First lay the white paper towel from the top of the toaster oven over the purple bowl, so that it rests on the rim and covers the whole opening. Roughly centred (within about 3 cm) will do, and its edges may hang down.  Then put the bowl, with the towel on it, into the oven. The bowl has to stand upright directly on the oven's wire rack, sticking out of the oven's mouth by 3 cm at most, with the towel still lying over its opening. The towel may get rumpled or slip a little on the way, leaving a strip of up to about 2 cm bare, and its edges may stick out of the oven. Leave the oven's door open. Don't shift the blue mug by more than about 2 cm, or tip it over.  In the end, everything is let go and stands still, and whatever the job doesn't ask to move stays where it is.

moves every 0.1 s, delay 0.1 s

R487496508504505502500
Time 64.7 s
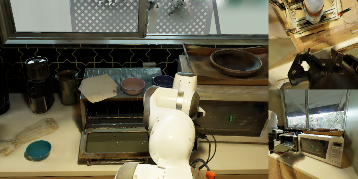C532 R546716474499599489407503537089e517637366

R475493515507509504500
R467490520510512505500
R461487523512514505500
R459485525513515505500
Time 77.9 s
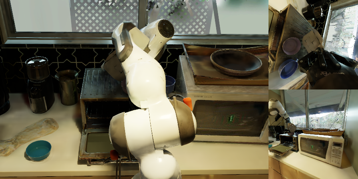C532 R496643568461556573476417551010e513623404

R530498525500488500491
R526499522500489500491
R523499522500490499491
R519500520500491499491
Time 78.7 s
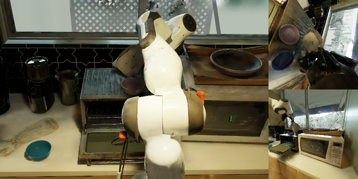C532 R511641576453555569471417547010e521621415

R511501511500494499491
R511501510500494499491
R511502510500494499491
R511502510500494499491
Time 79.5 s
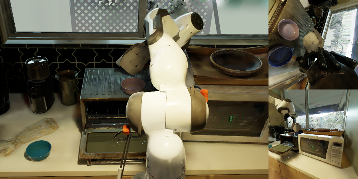C532 R515641579451555568469416546010e523621419

R502503505500496500491
R503503505500496500491
R503503505500497500491
R503502504
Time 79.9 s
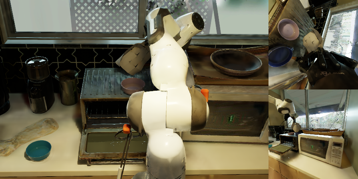C532 R515641579450555567469416545010e524621420

R501501503
hold
R498499499
R498499498
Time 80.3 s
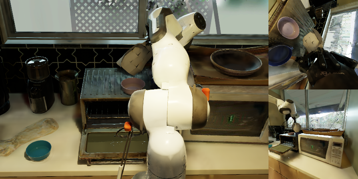C532 R516642581449555566468416544010e525621422

R498500498
R499500498
hold
hold
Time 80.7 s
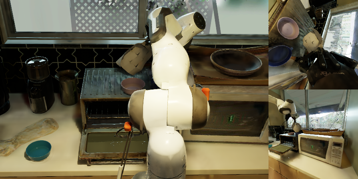C532 R516641581448555566468416544010e525621422

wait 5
R500502499
R500502499
R500502499
R500511488499500499491
R499519478
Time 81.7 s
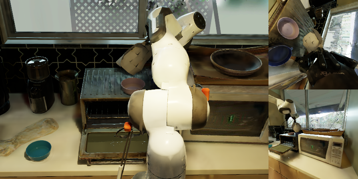C532 R516641580449555566468416544010e524621421

R498525467499499498491
R499527461500499497491
R501523457501499497491
R503519456502499498491
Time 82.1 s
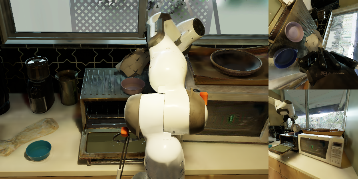C532 R515648573449556565467417546010e522621415

R504515455
R504514455
R502515455
R501516456
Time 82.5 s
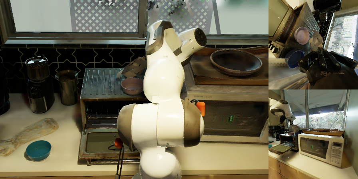C532 R516652562449556565467417546010e517622404

R501518458
R500520460
R500523464
R499524467
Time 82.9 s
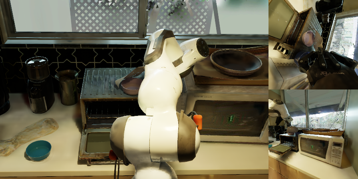C532 R517658551450557565467418546010e513624395

R499526471
R498526475
R498526480
R498523485
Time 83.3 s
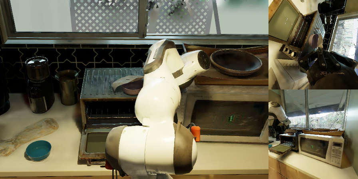C532 R517667544450557565467418547010e511627388

R499516491
R499512495
R498510498503499499491
R497509499503499499491
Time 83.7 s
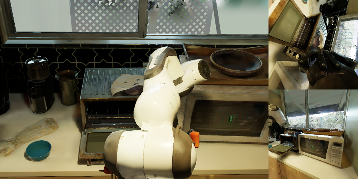C532 R517673540449557564467418547010e510628386

R498507500503499498491
R497505501503500498491
R496504502503500498491
R494504503503500499491e510499496
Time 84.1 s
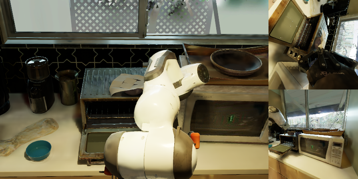C532 R516677539449557564467418547010e511628385

R493504503e510499497
R494502503
R497500503502499498491
R499498503502499498491
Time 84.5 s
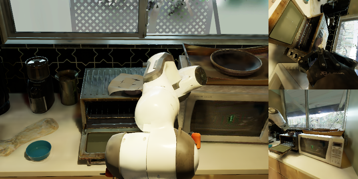C532 R514678539449557564467418547010e511628384

R500497503503499498491
R500497503503499498491
R500497503502499498491
R499497503
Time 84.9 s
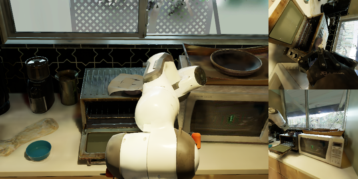C532 R514678539449557565466418546010e512628384

R500498502
hold
hold
hold
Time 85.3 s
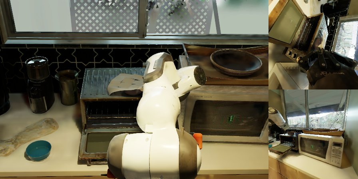C532 R514678540449556565466417544010e513628384

R501501501
hold
hold
hold
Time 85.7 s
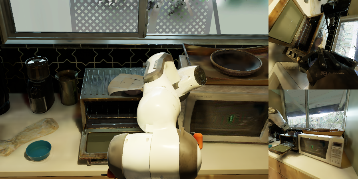C532 R514678539449557565465418544010e513628384

hold
hold
R500498501
R500499501
hold
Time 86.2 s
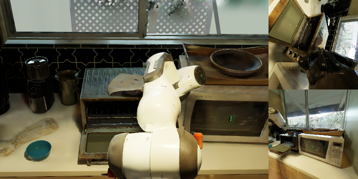C532 R514678540449557565465418545010e513628384

hold
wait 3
R500499500500500501536
R500499500500500501536
R499499500500500501534
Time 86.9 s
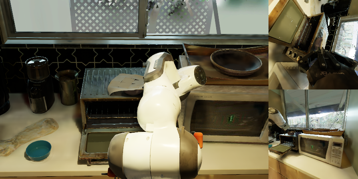C532 R514678540449557565465418545016e513628384

R499500500500500501525
R498500500500500500516
R498500500500500500506
hold
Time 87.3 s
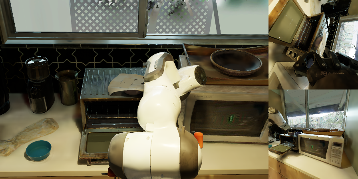C532 R515678540449557565465418545046e513628385

hold
hold
hold
hold
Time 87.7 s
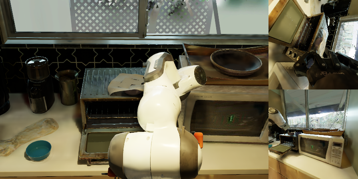C532 R514678540449557565465418545045e513628384

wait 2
R506500493
R511499486
R512500480500503501500
R512502474500505500500
R504504473499512500500
R498506475499519500500
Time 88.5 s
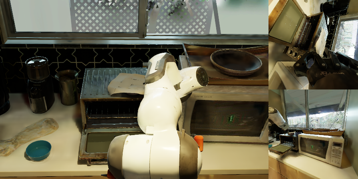C532 R516677538450556566467417545045e512629382

R492507479499525499500
R488508482500528498500
R488508484500530498500
R491508485501531498500
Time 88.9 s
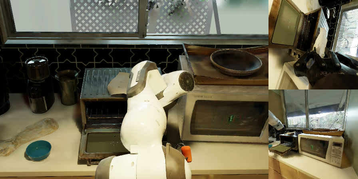C532 R511677535465557574478418552045e505636373

R493508488501531499500
R495507491501531499500
R492508495500531499500
R490507499500532498500
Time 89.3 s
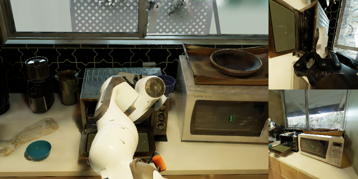C532 R503679533486558580493418557045e492647367

R489506503500530497500
R490502505501527497500
R493501506500523497500
R500500504499517498500
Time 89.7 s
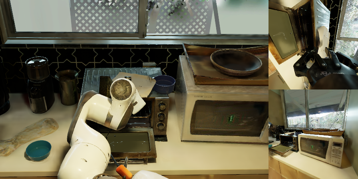C532 R495682534507558581508419558045e477660367

R502499503499515498500
R503499503499513499500
R501499503499512498500
R501500503499511498500
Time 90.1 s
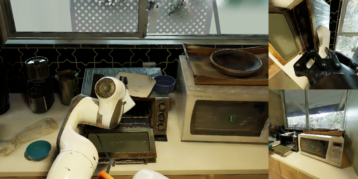C532 R492682535517558579515419556045e469668370

R501500503499511498500
R502500503499511498500
R502500503499511498500
R504499502500509497500
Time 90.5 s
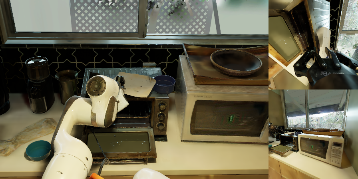C532 R490683536522559578520419556045e466673371

R507499501500507497500
R509499500500505497500e492510505
R510499499499504498500e494507504
R510499499499504498500
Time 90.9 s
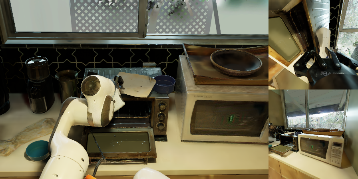C532 R489683537526558577521419555045e464675373

R509499499499503498500
R508498500499503498500
R506497500
R503497500
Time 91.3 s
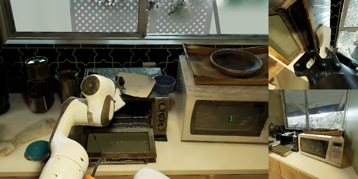C532 R490683537528559576521419555045e463676373

R501497499
hold
hold
hold
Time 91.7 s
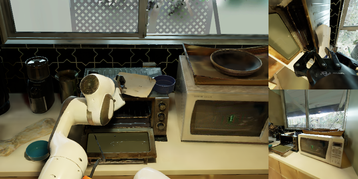C532 R491683537530559575521419555045e462677374

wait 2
R499502500
R499502500
R499502500
R499502500
R499509500500499501460
R499517500500499501460
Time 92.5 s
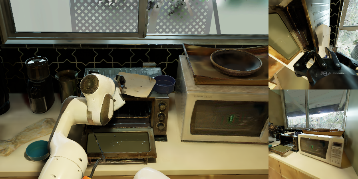C532 R491682537530559575521419555044e462677374

R499524500500499501460
R500529501500499501469
R502526505501499501478
R505522510502499501488
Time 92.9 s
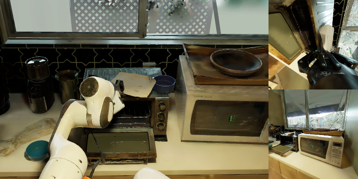C532 R491688536530560574521420557008e462678374

R507515516503499501500
R509509521503499501500
R511505525503499501500e497477522
R511502528e496476526
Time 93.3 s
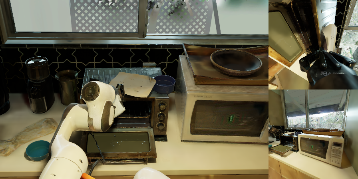C532 R492693539530560574521420556000e462677375

R509501529
R507499529501497501500
R504498524501497500500
R502493519501497500500
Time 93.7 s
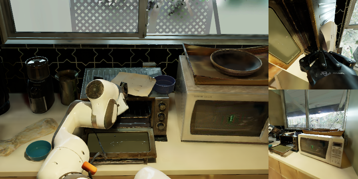C532 R495693544530560574523420555000e461672380

R499487514502497500500
R498482510502497499500
R499479508502497499500
R501484506501497499500
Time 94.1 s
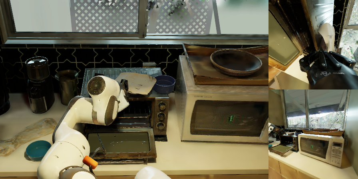C532 R495691546529560575523420555000e460670383

R502490505500497498500
R502496505499498498500
R502498505
R502499504
